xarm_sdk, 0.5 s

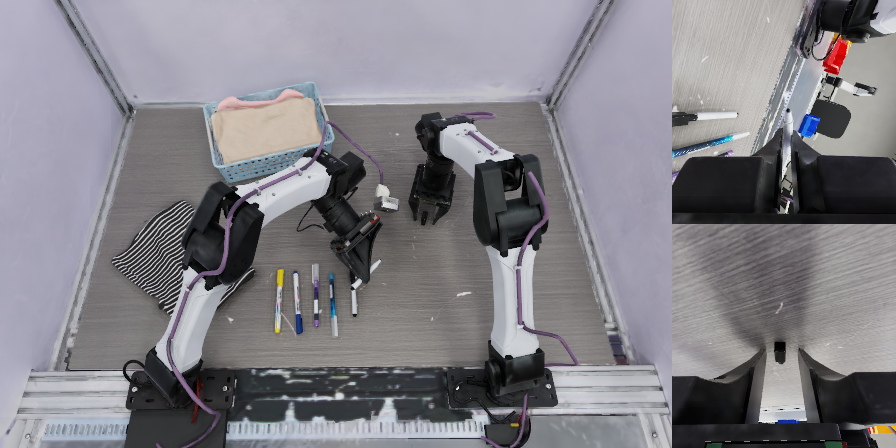R 388 -203 12, -4 1 -100, -28 -96 0, 39. L 197 -52 115, -61 -61 -51, -36 -36 86, 8. Camera -159 -9 949, 49 1 -87, 0 -100 -2
right.set_servo_cartesian([387.5, -203.1, 12.4, 179.7, 2.1, -16.1])
right.set_gripper_position(378)
left.set_servo_cartesian([197.0, -51.8, 114.9, 120.5, 0.2, -45.0])
left.set_gripper_position(79)

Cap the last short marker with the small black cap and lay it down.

right.set_servo_cartesian([394.6, -203.1, -0.9, 179.6, 0.4, -16.8])
right.set_gripper_position(0)
left.set_servo_cartesian([196.6, -51.4, 114.4, 120.5, 0.3, -44.9])
left.set_gripper_position(0)
